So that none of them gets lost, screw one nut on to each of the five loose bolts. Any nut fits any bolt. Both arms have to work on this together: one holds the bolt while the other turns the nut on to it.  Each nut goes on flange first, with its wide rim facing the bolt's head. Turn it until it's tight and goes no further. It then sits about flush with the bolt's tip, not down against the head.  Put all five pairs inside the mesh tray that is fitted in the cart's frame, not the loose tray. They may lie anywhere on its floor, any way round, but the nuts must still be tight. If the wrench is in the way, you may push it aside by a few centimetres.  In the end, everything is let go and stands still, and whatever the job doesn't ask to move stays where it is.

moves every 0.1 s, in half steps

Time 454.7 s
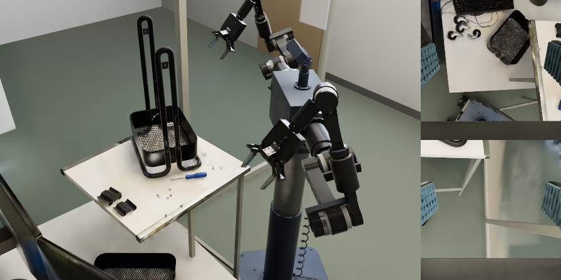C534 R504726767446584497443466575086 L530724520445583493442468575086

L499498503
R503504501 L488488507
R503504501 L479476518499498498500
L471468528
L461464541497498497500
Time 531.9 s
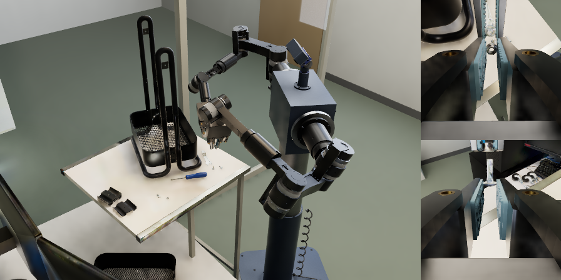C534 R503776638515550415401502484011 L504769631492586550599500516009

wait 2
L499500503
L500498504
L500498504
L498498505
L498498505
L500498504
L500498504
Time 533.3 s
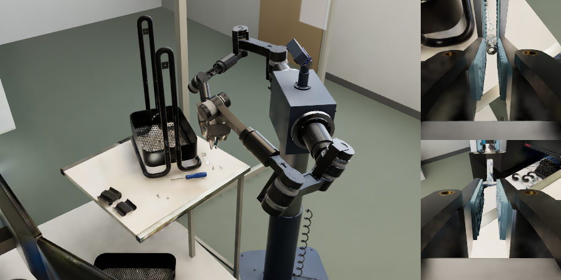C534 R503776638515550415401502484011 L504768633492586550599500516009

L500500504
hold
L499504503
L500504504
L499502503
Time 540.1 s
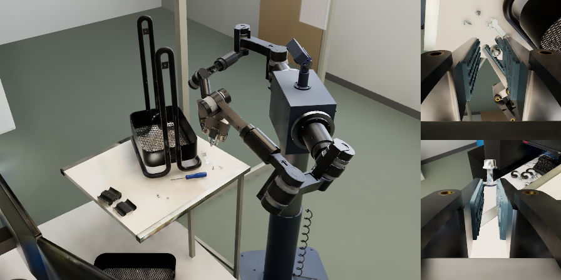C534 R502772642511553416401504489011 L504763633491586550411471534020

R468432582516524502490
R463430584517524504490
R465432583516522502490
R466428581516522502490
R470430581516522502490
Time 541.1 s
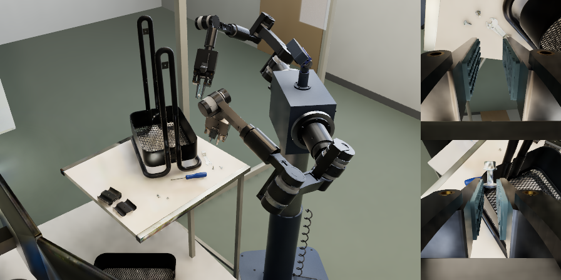C534 R486740681481574435402483510011 L504763633491586550411471534020

R500500500519422568490
R500500500518422566490
R502500499520424565490
R500500500519424568490
R500500500510458537490
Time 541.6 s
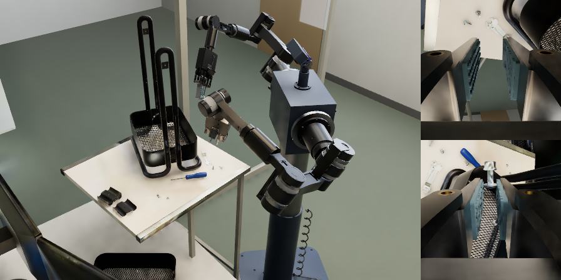C534 R487740681481574436447437443011 L504763633491586550411471534020

R500500500502494504490
hold
hold
R487506499502500504490
R453520497508498508490
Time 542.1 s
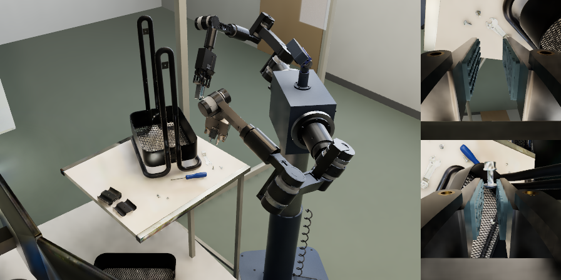C534 R484741681480575437449437442011 L504763633491586550411471534020

R412544495514494511490
R381568489520492515490
R360594485526490519490
R360614481530484519490
R367632475532482519490
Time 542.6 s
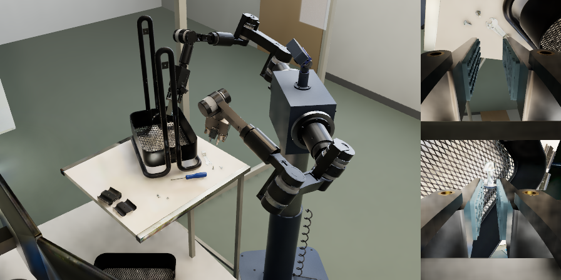C534 R449763679472583452467445423011 L504763633491586550411471534020

R383640473534480518490
R407638473533480516490
R432622475527482512490
R456596480521484508490
R479556487513490505490
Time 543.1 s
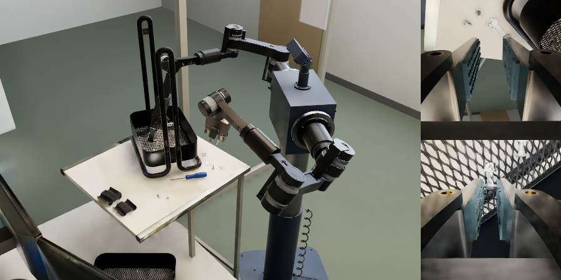C534 R430792674468589468486462409011 L504763633491586550411471534020

R492524492505496502490
R497506499
hold
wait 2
R502500499500500500516
R500500500500500500516
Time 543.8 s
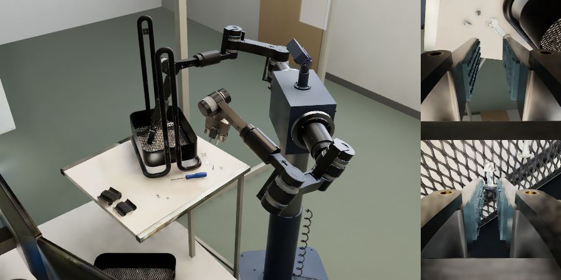C534 R429794673468590469488464407016 L504763633491586550411471534020

R498500501500500500515
R500500500500500500506
hold
hold
hold
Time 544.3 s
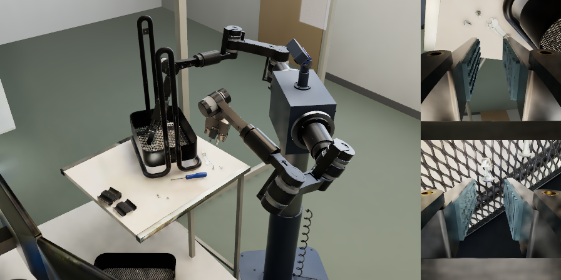C534 R429794673468590469488464407025 L504763633491586550411471534020

R517456508
R531412515
R553408516494494501500
R575424513488486503500
R578430514488484503500
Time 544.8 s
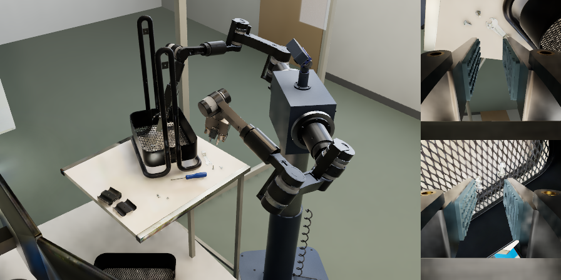C534 R443776675470588463495459409025 L504763633491586550411471534020

R581428515488484503500
R577430516486486504500
R578430514486486502500
R578430514486484502500
R580430513486484504500
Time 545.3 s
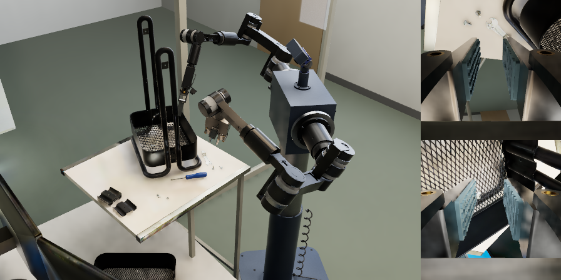C534 R465758678475581448510448415025 L504763633491586550411471534020

R580430513488486503500
R580430513488484503500
R580430513486484504500
R580430513486486502500
R545460509483528470500
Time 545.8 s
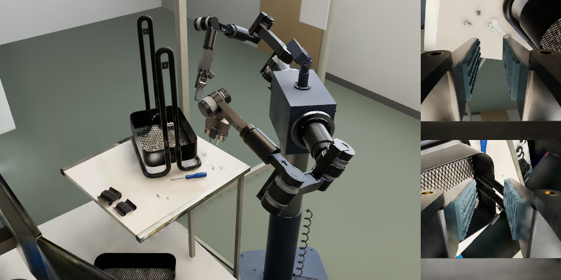C534 R485740681481574436514438423025 L504763633491586550411471534020

R510490502481568441500
R500500500482576434500
R500500500481578432500
R500498500488542464500
R500500500498508495500
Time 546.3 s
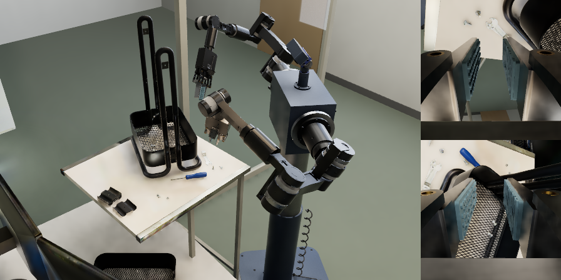C534 R486740681481574435445438444025 L504763633491586550411471534020

hold
hold
L498506501
L491524504493504499500
L482544510484508498500
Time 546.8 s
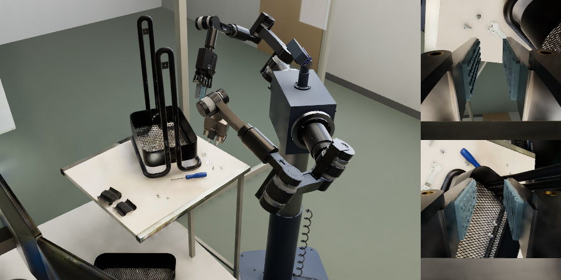C534 R487740681481574435445438444025 L503765633492587548411472536020

L481564517478510499500
L480580524471512499500
L485590531469514498500
L494596536468516497500
L505592535468518497500
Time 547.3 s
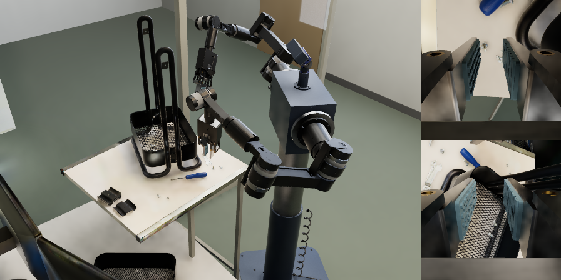C534 R487740681481574435445438444025 L498789640498598522417486553020

L513584536469516498500
L521576537473514499500
L523562532478514499500
L521542523482510499500
L516524517491506500500
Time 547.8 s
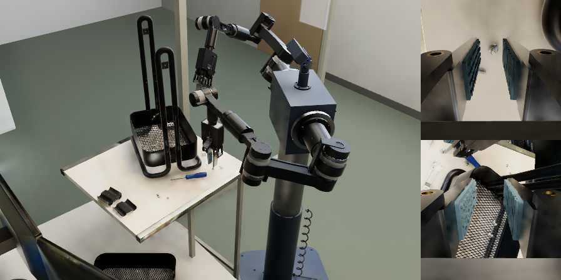C534 R487740681481574435445438444025 L502804647500600502423499564020

L507510506
hold
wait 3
L499502503
L498504505
L498504505
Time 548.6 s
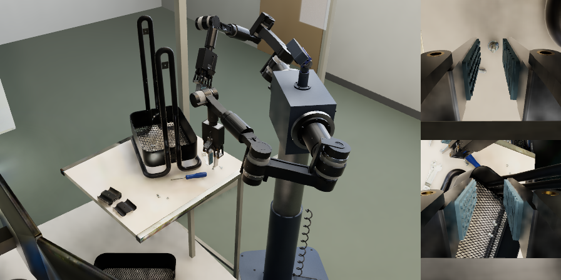C534 R487740681481574435445438444025 L503806648500600501423500564020

L500504504
L500504504
L500504504
hold
L501502502
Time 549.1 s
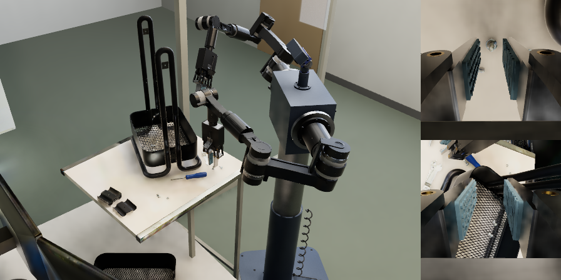C534 R487740681481574435445438444025 L503807649500600501424500564020

L501504502
L500506500
L500506500
L500504500
L500504500
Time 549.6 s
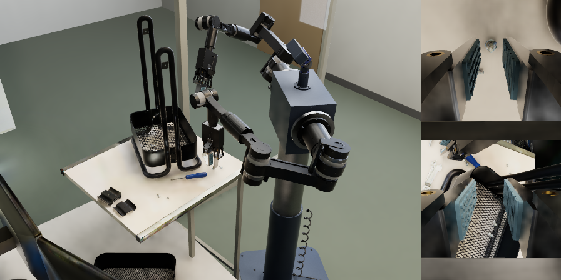C534 R487740681481574435445438444025 L503808649500600501424500565020

L500504500
L500506500
L501506502
L502502499500500500480
L502500499500500500480
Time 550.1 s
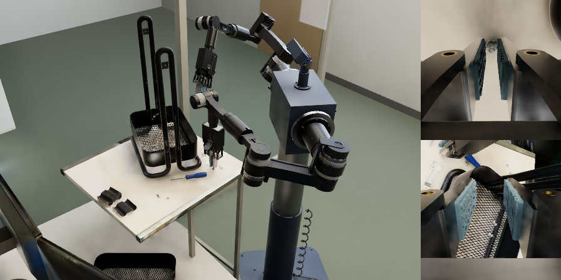C534 R487740681481574435445438444025 L503809649500600500424500565010

L500500500500500500490
hold
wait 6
L500466500
L500430500
L501422487514498502497
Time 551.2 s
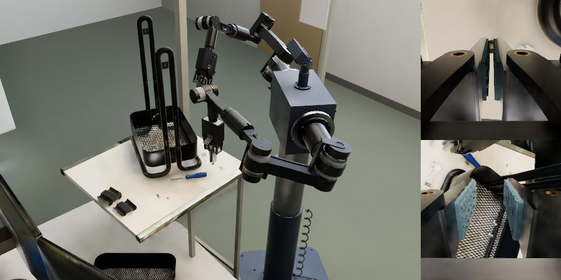C534 R487740681481574435445438444025 L503800649500600503424498565003

L502428475528494505497
L497426464535490504497
L495426463534490503497
L498426466534492503497
L498424466535492504497
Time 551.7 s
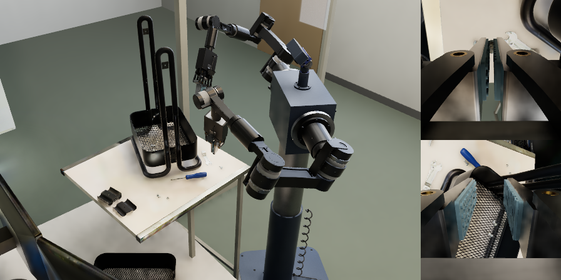C534 R487740681481574435445438444025 L504781641496594533420477556003

L498424466535492504497
L498426466535492504497
L497456479517536523497
L498490490498578545497
L500500500492588552497
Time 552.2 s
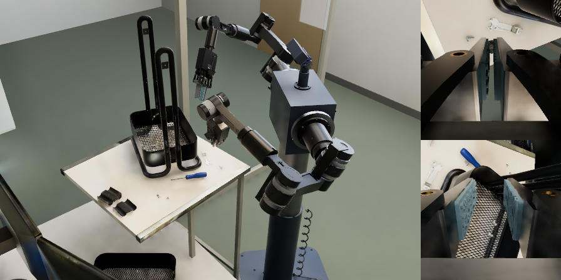C534 R487740681481574435445438444025 L504770636492587549453453575003

L500500500491586550497
L500500500496548526497
L500500500500508504497
hold
hold
R501508488498500495500
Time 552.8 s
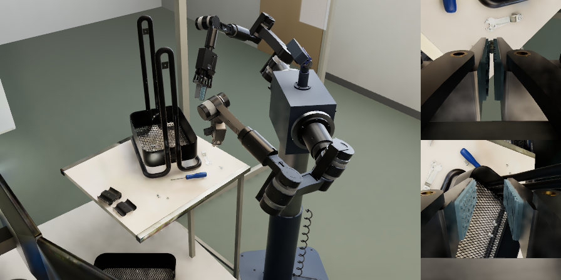C534 R487740681482574435444438445025 L504770636492586550486450585003

R505532461492504482500
R514562428484510463500
R526588401477514449500
R538600387474520437500
R548602385476522430500
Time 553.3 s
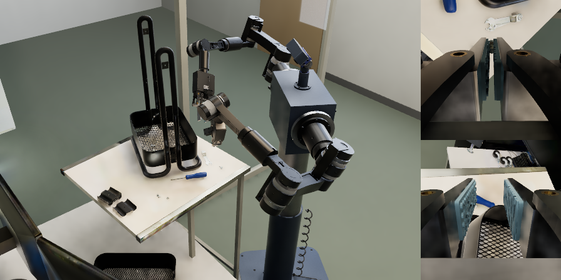C534 R491757661499566425419455462025 L504770636492586550486450585003

R553594392478522431500
R547578409483522437500
R544562431488518448500
R528536459493510468500
R511514486497504488500
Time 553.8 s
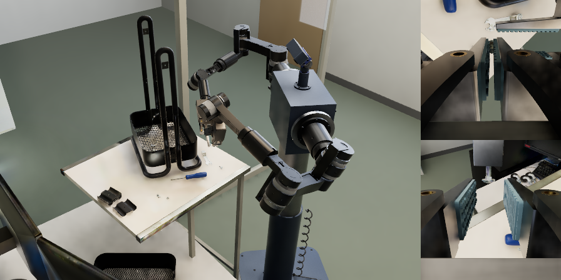C534 R502775640515550415402498482025 L504770636492586550485450585003

R505504496
hold
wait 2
R499500498
R500502496
R500502496
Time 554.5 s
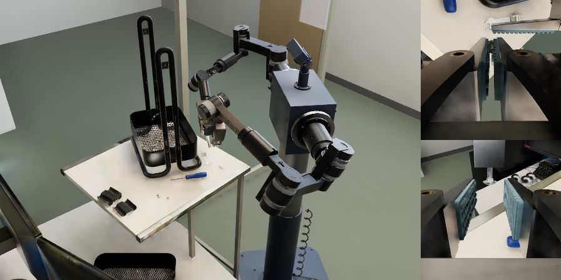C534 R502775639515550415402499482025 L504770636492586550485450585003

R498502496
R498502496
R500502496
R500502496
R498502496
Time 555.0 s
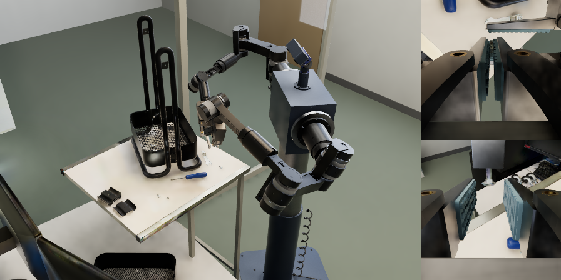C534 R502775638515550415402499482025 L504770636492586550485450585003

R498504496
R500504496
R500502496
R499500498500500500475
R498500501500500500475
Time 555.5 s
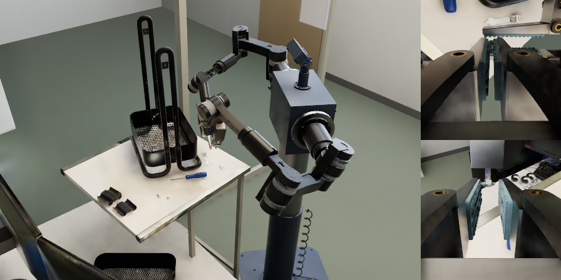C534 R502776638515550415402499482013 L504770636492586550486450585003

R498500501500500500485
R499500498500500500490
R499500498500500500490
R500500500500500500490
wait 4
L500500500500500500518
L500500500500500500518
L500500500500500500516
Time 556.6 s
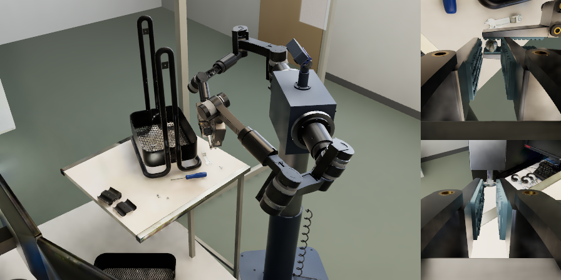C534 R502776637515550415402499482011 L504770636492586550485450585018

hold
hold
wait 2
L502474486
L507448471
L502466479503458477500
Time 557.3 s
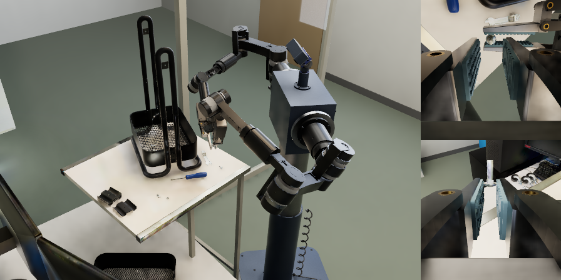C534 R502776637515550415402499482011 L504764633492586550485450585020

L499492494508418453500
L500500500510410448500
L500500500509410450500
L500500500504452474500
L500500500500492496500
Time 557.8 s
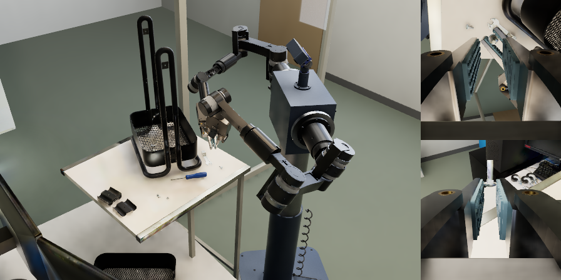C534 R502776637515550415402499482011 L504763632492587549417466545020

hold
hold
R487470536506510499490
R474442570513520501490
R479460546510512502490
R492488512
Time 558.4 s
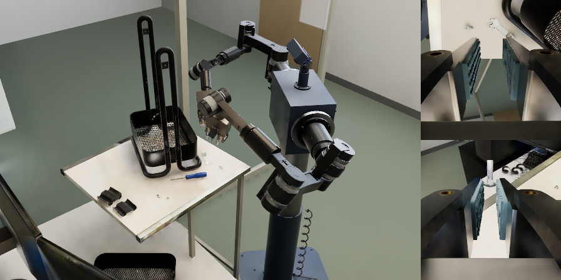C534 R499769646507555417400500491011 L504763632492586549417466545020

hold
hold
hold
L493500499
L476504495499494498500
L455512491498484495500
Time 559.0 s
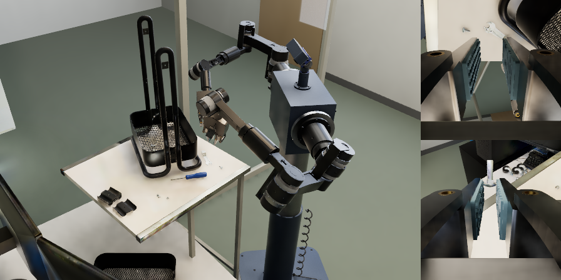C534 R499769646508555417400500491011 L500763631490587549415467542020

L434520485494478492500
L421528480493474490500
L413536475491468489500
L404546470490464487500
L403554464490460487500
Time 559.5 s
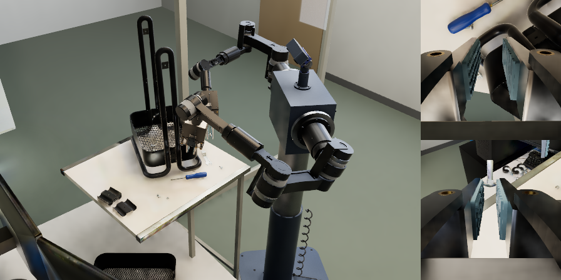C534 R499769646508555417400500491011 L477772624487591539404479516020

L410564459486458484500
L417568456486458484500
L432576455486456484500
L443580451484456483500
L459578452484460483500
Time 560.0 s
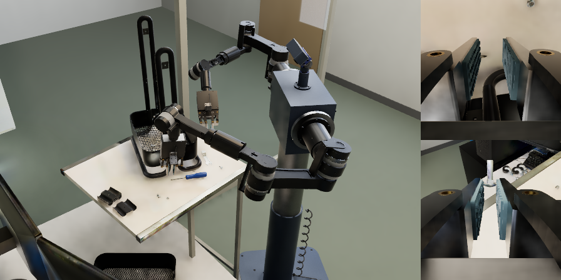C534 R499769646508555417400500491011 L458790612488597522402492480020

L474576455485462485500
L486570458485466487500
L495558463486470489500
L500548470489476490500
L504534479492484492500
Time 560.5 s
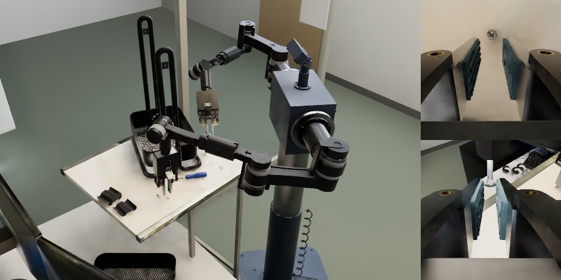C534 R499769646508555417400500491011 L454807601496600506413499450020

L504520489496490495500
L501508497
hold
hold
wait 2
L501502497
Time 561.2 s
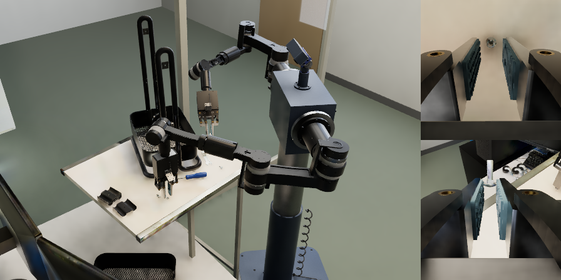C534 R499769646508555417400500491011 L454809600497600505415500447020

L501504497
L500504496
L500504496
L501504497
L501502497
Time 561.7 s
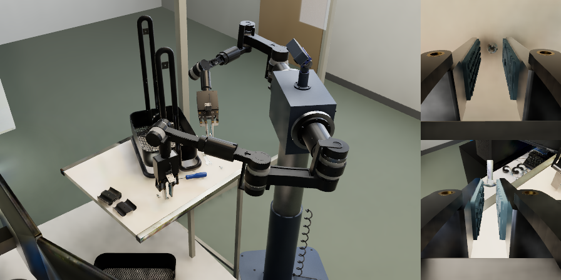C534 R499769646508555417400500491011 L455810599498600505415501448020

L501504497
L500504500
L500504500
L500506500
L500506500
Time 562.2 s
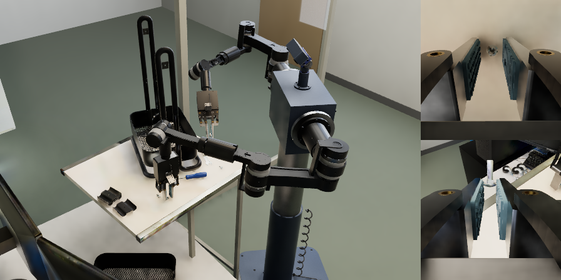C534 R499769646508555417400500491011 L455811599498600505415501448020

L500504500
L498504501
L500504500
L500504500
L500504500
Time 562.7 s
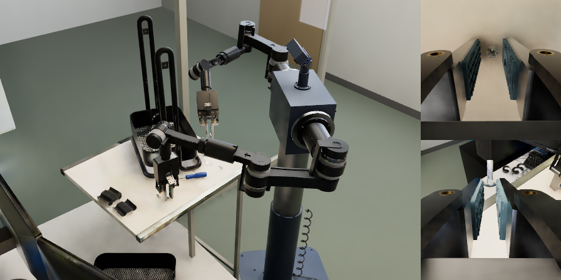C534 R499769646508555417400500491011 L455812599498600505415501448020

L500504500
hold
L500502500
L500500500
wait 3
L500500500500500500480
L500500500500500500480
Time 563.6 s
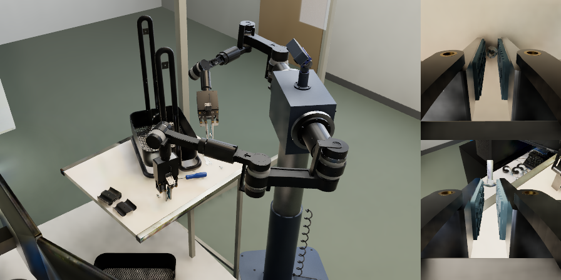C534 R499769646508555417400500491011 L454813599497600505415500447010

L500502500500500500489
L500500500500500500491
L500500500500500500491
L500500500500500500491
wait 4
L500464500
L500428500
L498452501501452497491
